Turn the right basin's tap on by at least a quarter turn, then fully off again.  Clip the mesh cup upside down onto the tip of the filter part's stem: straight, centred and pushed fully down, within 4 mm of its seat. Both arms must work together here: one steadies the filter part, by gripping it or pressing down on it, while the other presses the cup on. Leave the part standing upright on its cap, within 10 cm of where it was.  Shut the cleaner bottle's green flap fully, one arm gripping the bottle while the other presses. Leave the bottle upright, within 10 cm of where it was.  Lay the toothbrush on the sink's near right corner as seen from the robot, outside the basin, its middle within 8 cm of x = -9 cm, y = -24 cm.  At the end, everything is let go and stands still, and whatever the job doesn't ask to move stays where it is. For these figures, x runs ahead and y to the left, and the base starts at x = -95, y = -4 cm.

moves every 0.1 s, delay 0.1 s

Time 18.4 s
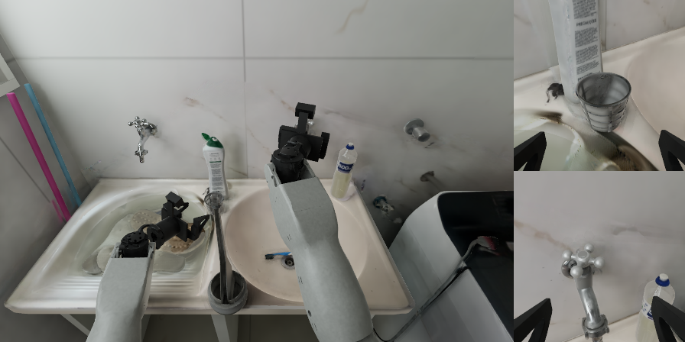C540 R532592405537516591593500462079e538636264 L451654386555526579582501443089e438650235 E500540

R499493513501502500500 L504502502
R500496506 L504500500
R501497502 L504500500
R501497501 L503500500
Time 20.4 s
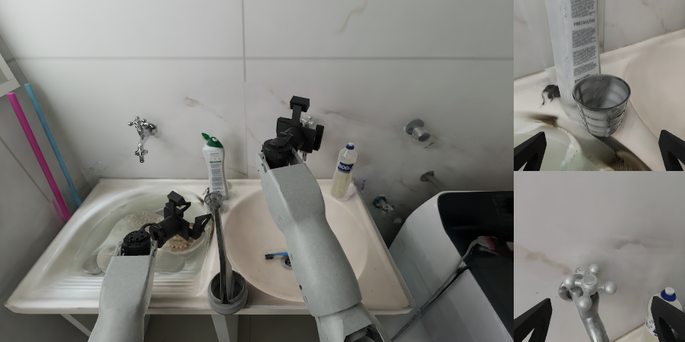C540 R534593414548512587588499452079e537630272 L452655387556526579581499442089e439650237 E500540

R502499513501504499500
R503499514501503499500
R503500510
R503500507
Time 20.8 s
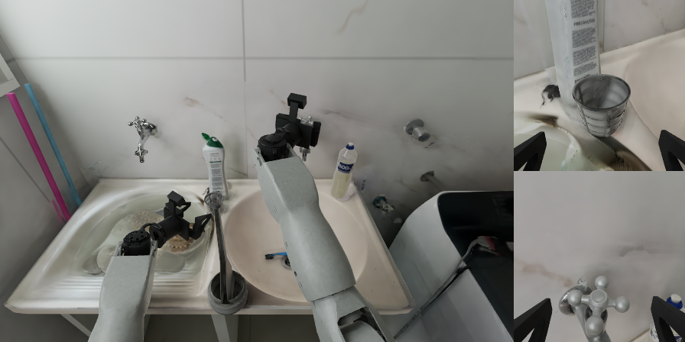C540 R535592419552510585586499448079e536627276 L452655387556526579581499442089e439650237 E500540

R503500506
R504500507
R504500507
R503500507
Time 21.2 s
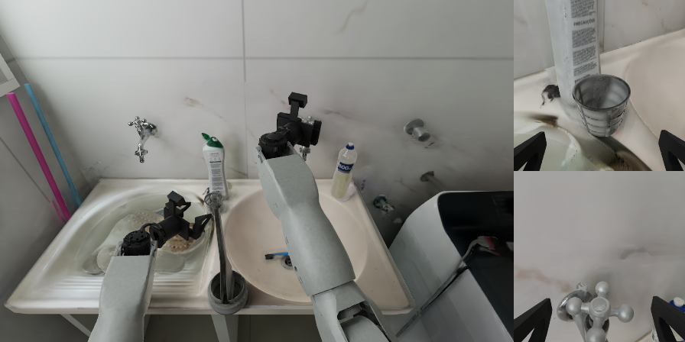C540 R536593421552510585585499448079e536625278 L452655387556526579581499442089e439650237 E500540

R502499505
R501499503
hold
hold
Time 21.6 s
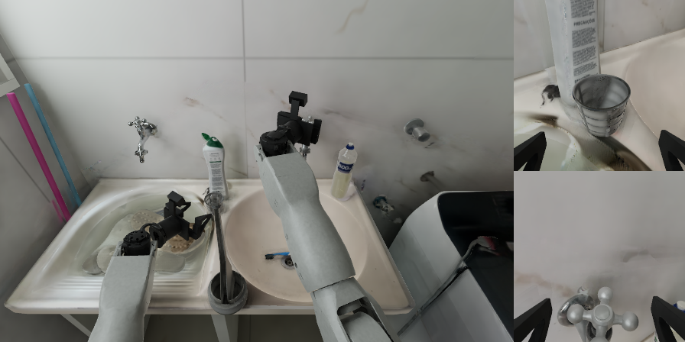C540 R536593423552509585585499448079e536624279 L452655387556526579581499442089e439650237 E500540

hold
R501499501500500500460
R501499501500501500460
R501499501500501500473
R500499501500500500486
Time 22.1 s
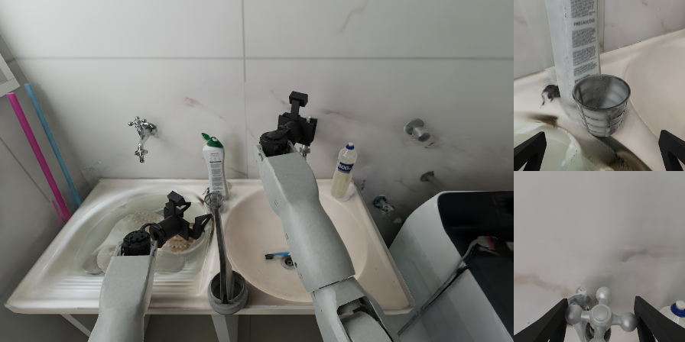C540 R537593423553509584585499447053e536624279 L452655387556526579581499442089e439650237 E500540

R500499502500496500486
R499499502500493499486
R498500503500485498490
R498500503500478497490
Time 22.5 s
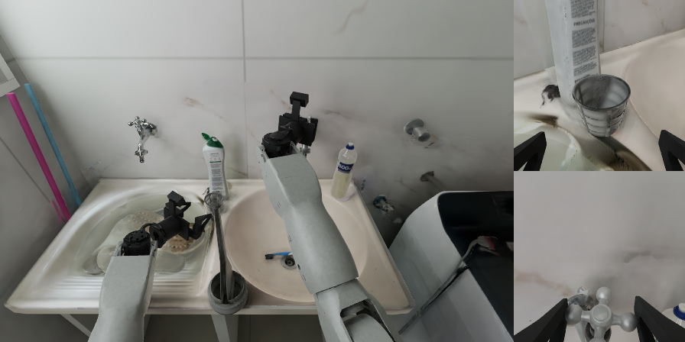C540 R536593423548509587588498452053e539626278 L452655387556526579581499442089e439650237 E500540

R498501503499473496490e558515496
R498499503499472496490e565510499
R498499503499469496490e566505500
R498499503499467495490e567500501
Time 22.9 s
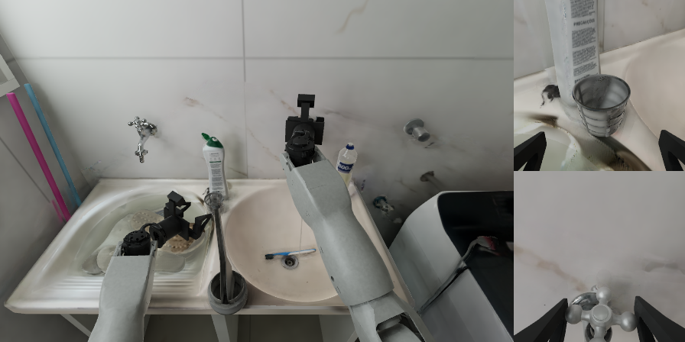C540 R536593424519508598598494481053e557631276 L452655387556526579581499442089e439650237 E500540

R497499502499466495490e566494504
R499499502499467496490e564487507
R502499502499468495490e560481509
R503499502499469495490e554477512
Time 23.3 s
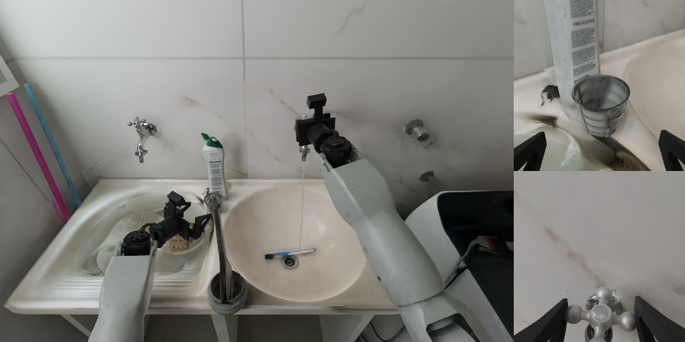C540 R534593424477510597596487524053e579629277 L452655387556526579581499442089e439650237 E500540

R503499502499471496490
R503499502498474496490
R503499502498475496490
R503498501499474496490
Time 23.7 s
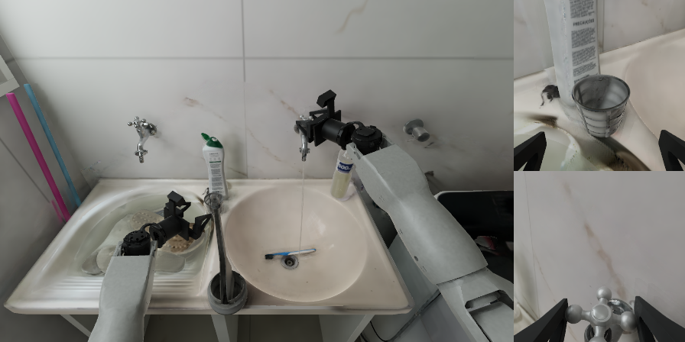C540 R533593424439513578576482562053e596620283 L452655387556526579581499442089e439650237 E500540

R503499501498475496490
R502498501498475496490
R501497501499479497490
R500498501499483497490
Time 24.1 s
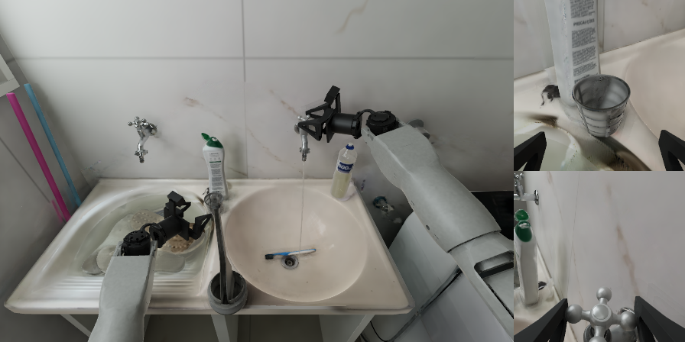C540 R532593423416518551547480586053e600608291 L452655387556526579581499442089e439650237 E500540

R501498502499490498490
R500498501499493499490
R500498502
hold
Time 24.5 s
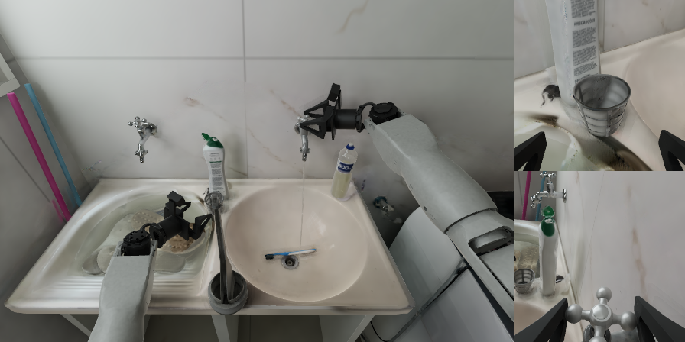C540 R532593423410521537533479592053e598601297 L452655387556526579581499442089e439650237 E500540

R499498501
hold
R500499501499504501490
R500499501499507501490
R501499503499516503490
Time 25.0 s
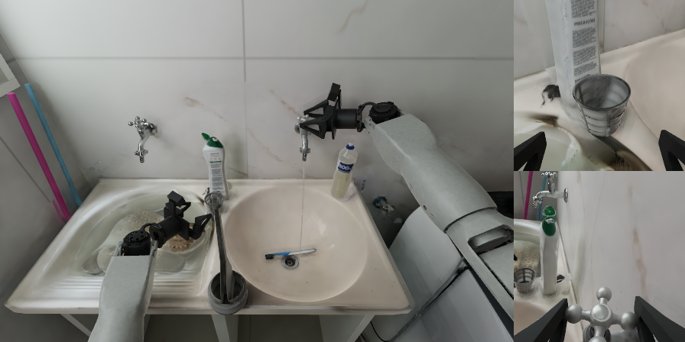C540 R532593423410521539534479592053e599602296 L452655387556526579581499442089e439650237 E500540

R503499503500522504490
R505500504501527505490
R504500503501528505490
R504500503501529505490
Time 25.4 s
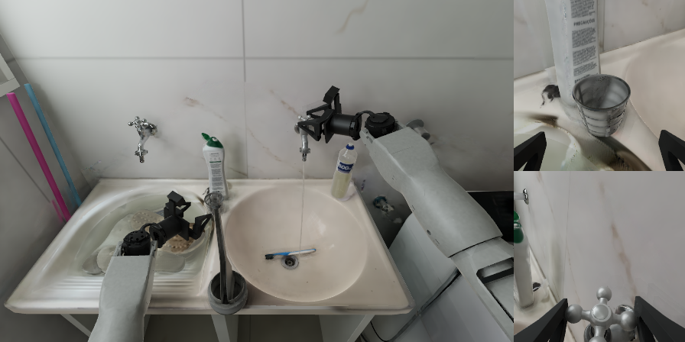C540 R532593423425517563560481577053e600612288 L452655387556526579581499442089e439650237 E500540

R504500503501530505490
R504499503501530505490
R504499502502530506490
R504499502502529505490
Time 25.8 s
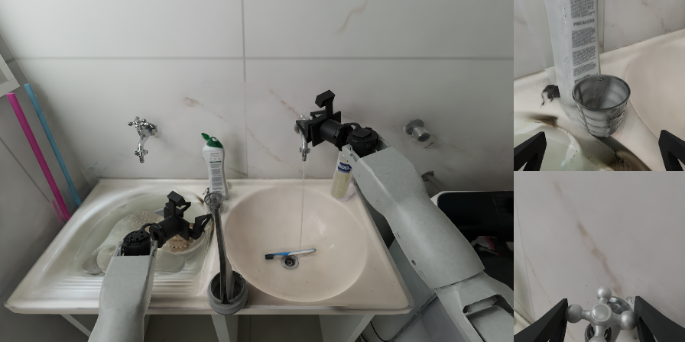C540 R534593424454513588587485547053e592624280 L452655387556526579581499442089e439650237 E500540

R505500502501529505490
R505500502501529505490e440514491
R505500502501530505490e436509494
R505500501501531505490e436503497
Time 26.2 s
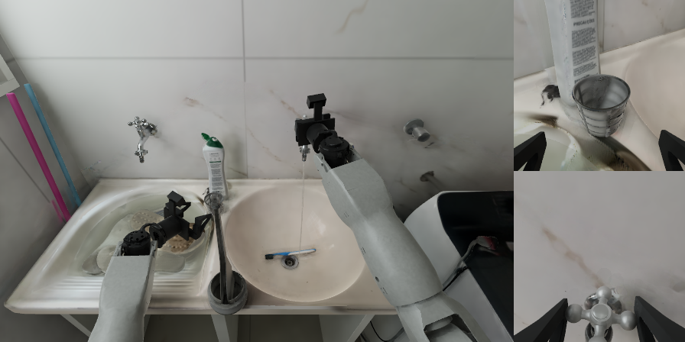C540 R535593424490509599599490511053e573631276 L452655387556526579581499442089e439650237 E500540

R504500501501532505490e438495501
R502500501501530505490e442489505
R501499501501528505490
R500499501501523504490
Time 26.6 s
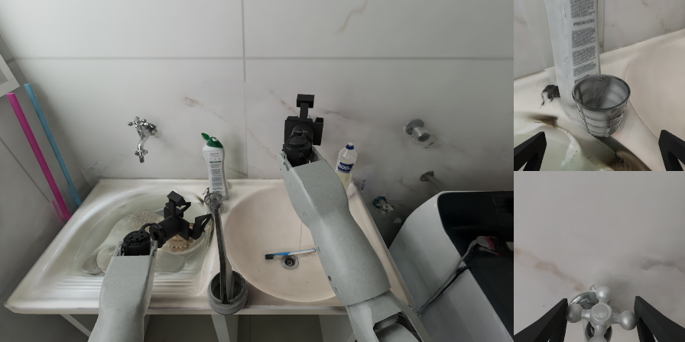C540 R536593423531508595595496469053e551630277 L452655387556526579581499442089e439650237 E500540

R500499501501518504490
R500499501500511502490
R500499502500507502490
R500498502
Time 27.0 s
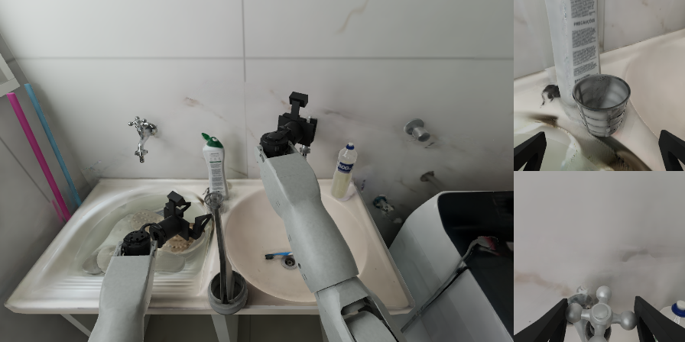C540 R536593423553509584585499447053e538625279 L452655387556526579581499442089e439650237 E500540

R500498502
R500498502
R500498502
R500499502
R500499502
R500499502
R500498502
R500498502501499500526
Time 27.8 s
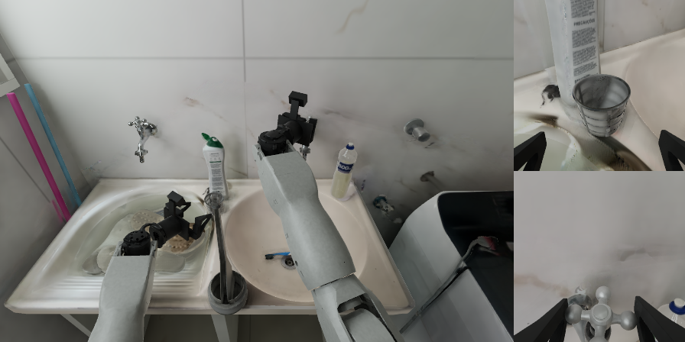C540 R537593423555510583584500445053e537624280 L452655387556526579581499442089e439650237 E500540

R500498502501499500526
R500499501500500500520
R502498499
R501498499
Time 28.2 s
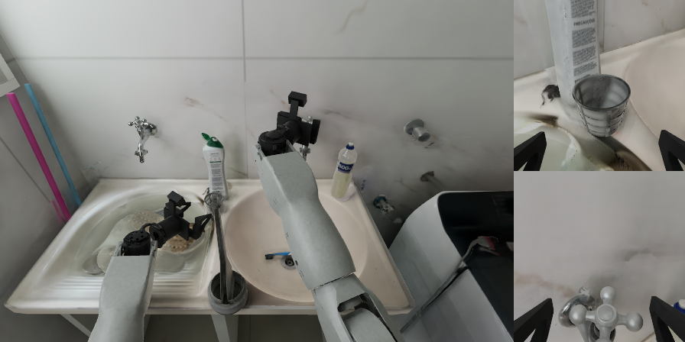C540 R536593423553510584584500446077e537624280 L452655387556526579581499442089e439650237 E500540

R500498499
hold
R497497494500498500500
R495496489500495500500
R491495476500490500500
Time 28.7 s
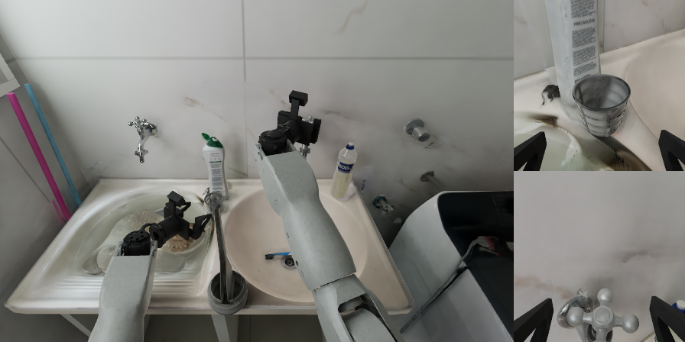C540 R536592422552509585585501447077e537625279 L452655387556526579581499442089e439650237 E500540

R487498465498485500500
R486506449499481500500
R485512440501479500500
R485519434502477500500e546541441
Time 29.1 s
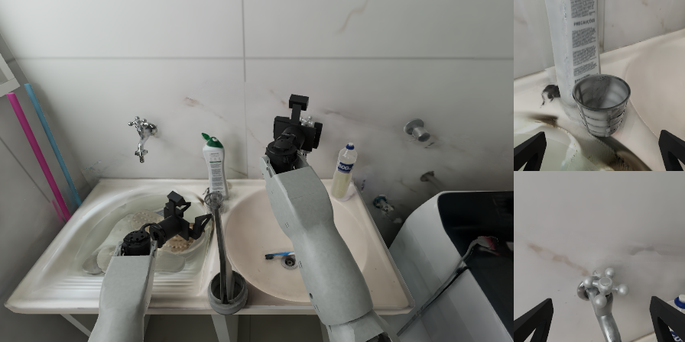C540 R529589409533509594594502467077e544635267 L452655387556526579581499442089e439650237 E500540

R484524430503476500500e554537438
R484525427503475500500e559532435 L501500501
R484525425504475500500e561526434 L502501502
R484525425504475500500e561519434 L505502506
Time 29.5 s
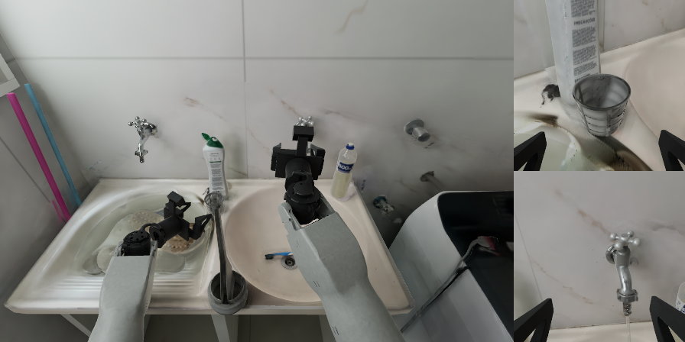C540 R522595386504505600600503496077e561647248 L452655387556526579581499442089e439650237 E500540

R483526425504475500500e561512435 L508503510
R482525425503475499500e560505437 L512504514
R483525427503475499500e559499441 L513505516
R484523431503476500500 L513506517
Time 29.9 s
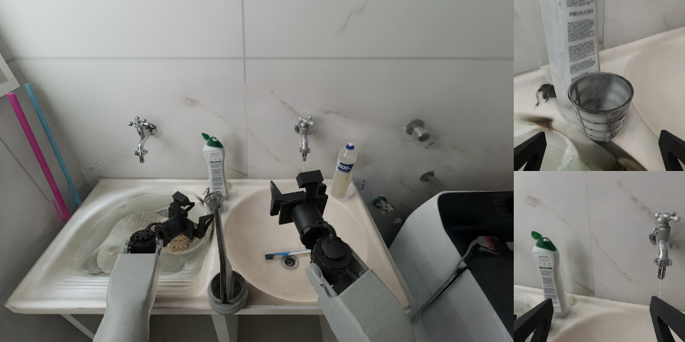C540 R514602360470498595595503530077e581651226 L455658390557526578581499442089e440649240 E500540

R485523434503478500500 L513505517
R482522436503478500500 L512504518
R479522438502478500500 L512504518
R476520448501480501500 L512503517
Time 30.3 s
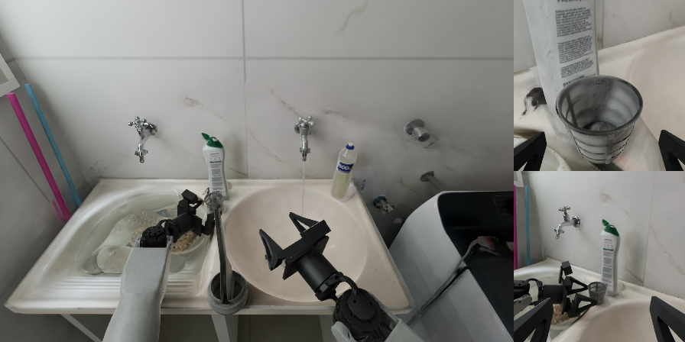C540 R506610335441493581581502559077e600648209 L459662396557526578581499442089e443648246 E500540

R472517457500482501500 L512502515
R472512473499486502500 L510500512
R472507484499489503500e490503501 L508500511
R481504493500494502500e489503502 L505498508
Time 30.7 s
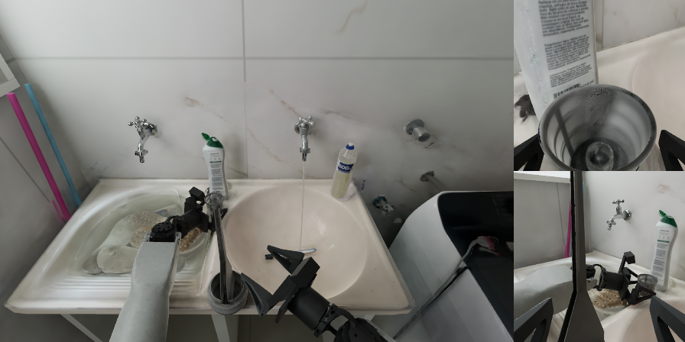C540 R495617319424492564564503577077e607645205 L463664401557526578581499442089e446646250 E500540

R487500496500496502500 L504498505
R493499497 L503497503
R498497500 L502498502
L501497501
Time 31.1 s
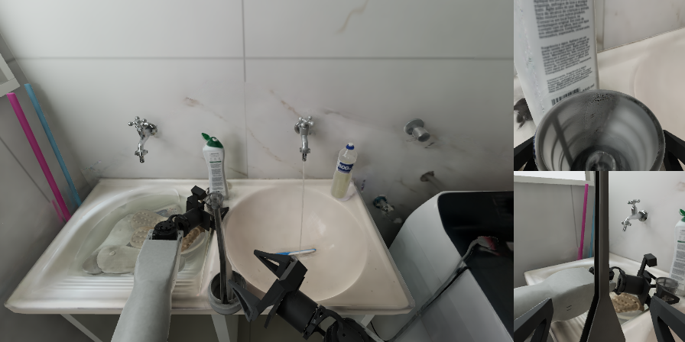C540 R490617317420490560560505580077e604647205 L464665403557526578581499442089e446646252 E500540

L501497501
L501497501
L502497501
L501497501
L501497501
L500498500
hold
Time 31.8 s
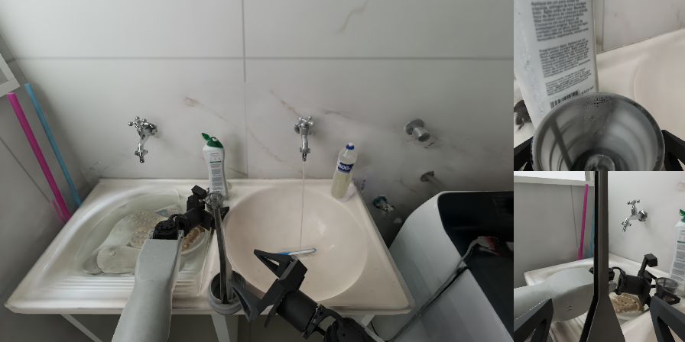C540 R490617317421490560560505580077e603647206 L464665403557526578581499442089e446646252 E500540

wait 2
R492500506500500500494 L499498499500500500494
R485501511500500500494 L498496499500500500494
R480501514500500499489 L498497499499500500489
R478498513501500500489 L499497500500499500489
R486498509501500500489 L499498500500499500489
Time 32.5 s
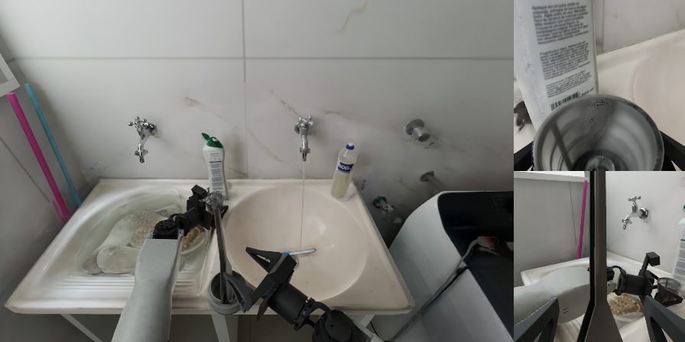C540 R485619321420490560559504580064e600648210 L464664403557526578581499442077e446646252 E500540

R490498508500501500489 L499499499500500500489
R489499508500500499489 L499498499500500500489
R491499505500500499492 L499498500500500500489
R493499506 L499498500500500500489
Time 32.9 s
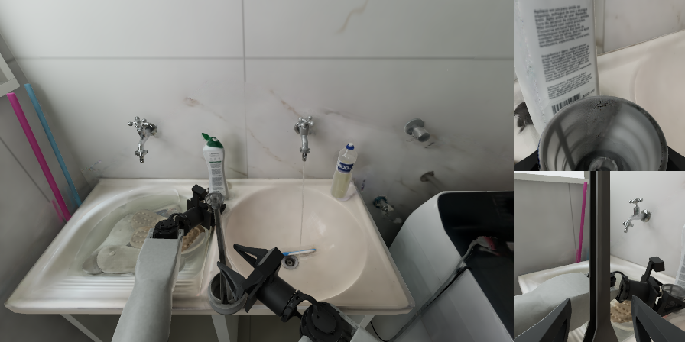C540 R481618325421490560560504580047e595650214 L464664403556526579581499442061e447646252 E500540

R492498504 L499499500500500500494
R491498504 L499499500500500500494
R494499503 L500499500500500500494
R495499503 L500499500500500500505
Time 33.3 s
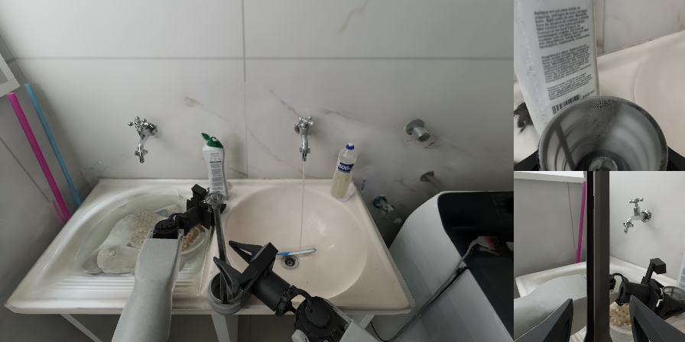C540 R478618326421490560560504580045e592650216 L464664403556525579581499442060e447646252 E500540

R494499503
R493499504
R493498503
R496499502
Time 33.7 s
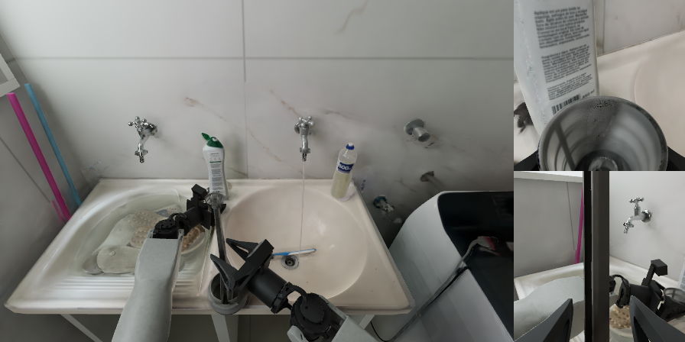C540 R477618328421490560560504580045e591651217 L464664403556525579581499442060e447646252 E500540

R498499500
hold
hold
hold
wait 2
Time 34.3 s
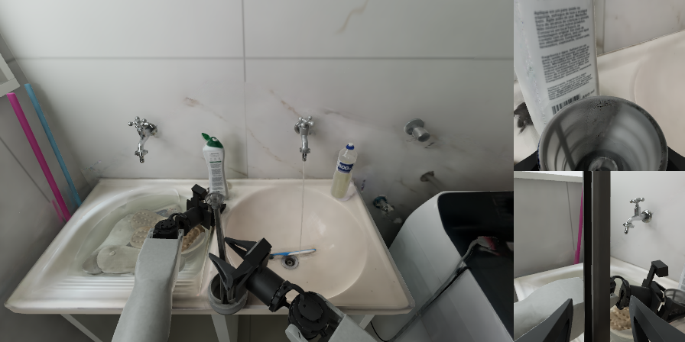C540 R476617328421490560560504580045e590651218 L464664403556525579581499442060e447646252 E500540

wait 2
R499499499500500500494 L499495499500500501500
R498499498500500500494 L499491499501501502500
R498499499500500500489 L498480497504502505500
R499499500500500500489 L496474496505502507500
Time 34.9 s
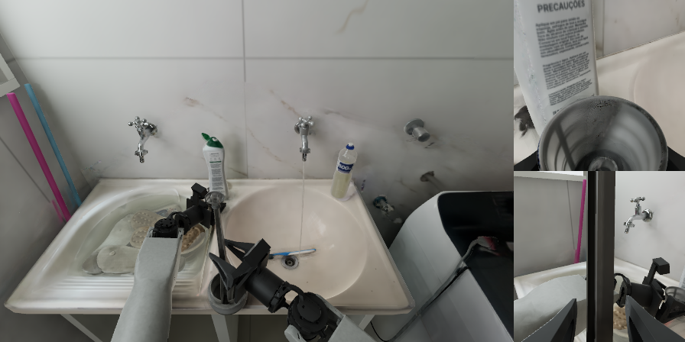C540 R475618328421490560560504580036e590651218 L464661403556526579581501442060e446646252 E500540

R500498500500500500489 L495464493507503509500
R500498500500500500489 L494460491509504511500
R500499500500500500489 L493457485514505516500
R501499500500500500490 L490457481519506519500
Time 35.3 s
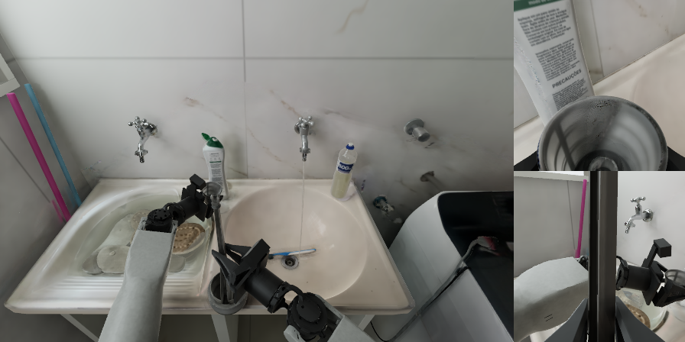C540 R475618328421490560560504580019e590651218 L463647401556524579577519439060e440646249 E500540

R500498500500500500491 L489461476521507520500
R500498500500500500494 L487467475522507520500
R501499500500500500494 L489468475523508520500
R500499500500500500504 L490469475523508520500
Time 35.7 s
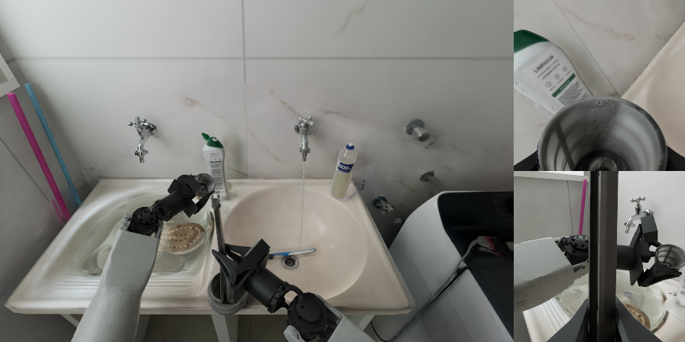C540 R475618328421490560560504580018e590651218 L459631392559514580561557445060e428646242 E500540

L490467475523507520500
L490466474523507521500
L490466474522507521500
L490466475522507520500
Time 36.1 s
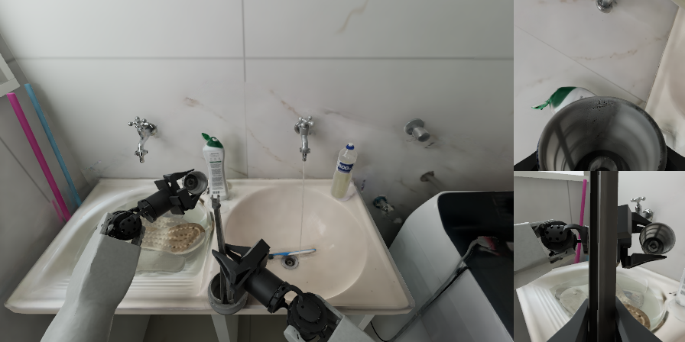C540 R475618328421490560560504580018e590651218 L456618383564506576535587464060e416643236 E500540

L491466475523507520500
L491466475523507520500
L496466474523505520500
L500466473524502520500
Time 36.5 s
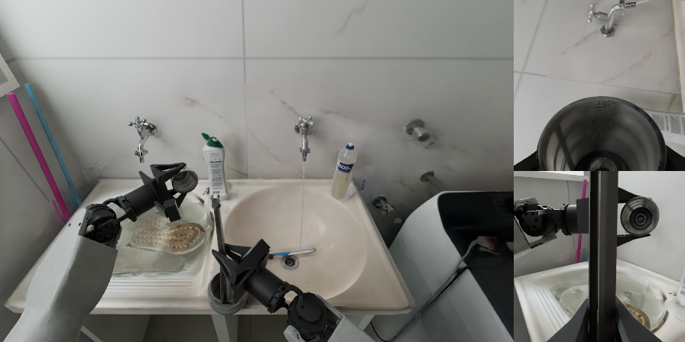C540 R475618328421490560560504580018e590651218 L453604373570500571506600495060e405639231 E500540

L507466470525500519500
L511468469524499518500e482490479
L513468469524498518500e479488479
L510467470524497519500
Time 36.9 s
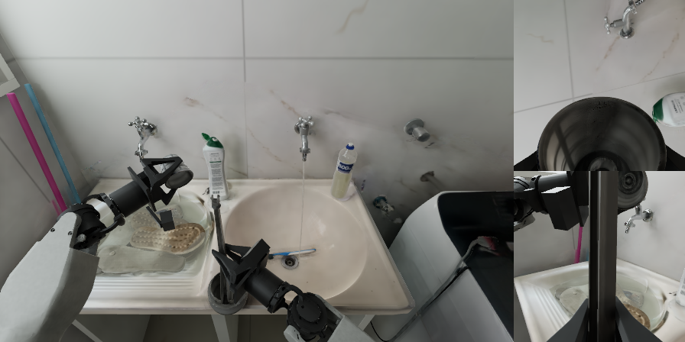C540 R475618328421490560560504580018e590651218 L455590362570493571479593530060e400637225 E500540

L511467471525497518500
L512467470525497518500
L513468470524497518500
L512465470525497518500
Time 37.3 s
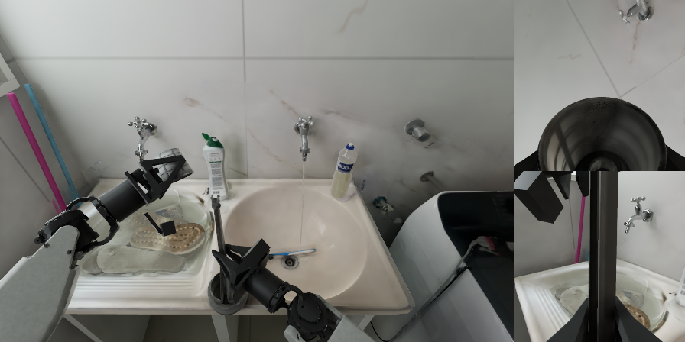C540 R475618328421490560560504580018e590651218 L459577351570485570455568558060e394633219 E500540

L517469470525497518500e480483489
L523473469524497518500e481483490
L531482470522496517500
L537487472520496514500
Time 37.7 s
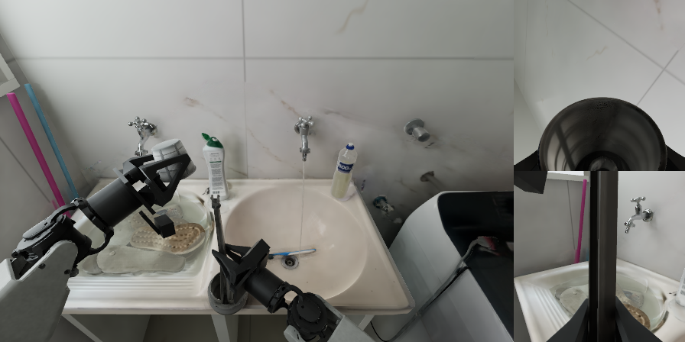C540 R475618328421490560560504580018e590651218 L466565340570478568438529573060e388629216 E500540

L535494476515497511500
L528494482512497509500e489489501
L518495488508498505500e486485503
L511496492505500504500
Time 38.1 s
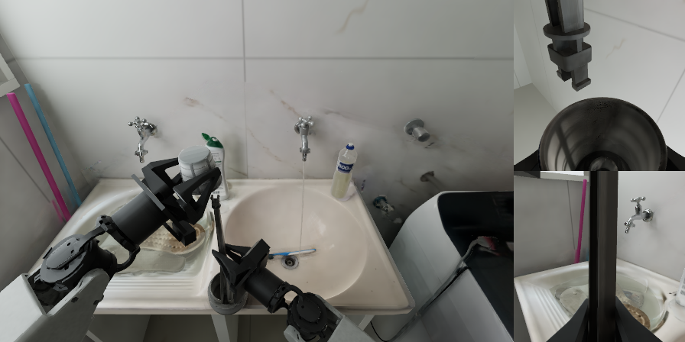C540 R475618328421490560560504580018e590651218 L478564331570474567432505573060e386627215 E500540

L504496497503500502500
L501496499
L501496499e496495501
L501497499e496495501
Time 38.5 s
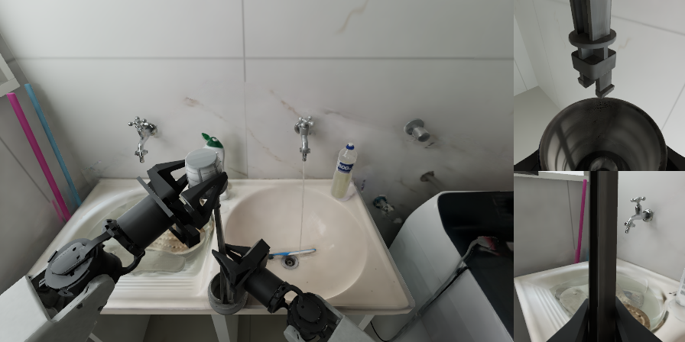C540 R475618328421490560560504580018e590651218 L480563330570474566431501573060e383624215 E500540

L501497499
L501496499
L500497500
hold
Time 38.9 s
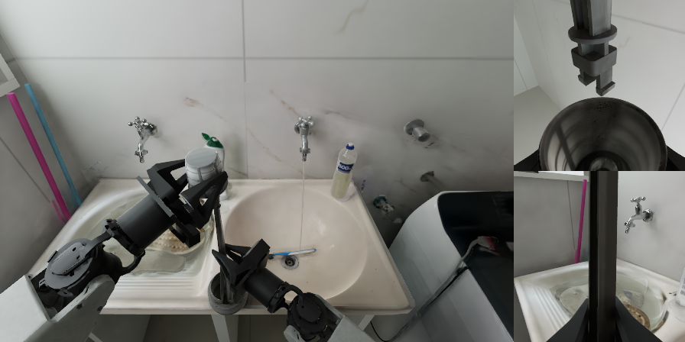C540 R475618328421490560560504580018e590651218 L480563330570474566431501573060e382624216 E500540

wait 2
L503506503497500502500
L506513505495500504500
L505517505495500504500e487484505
L503517505497500503500e484482503
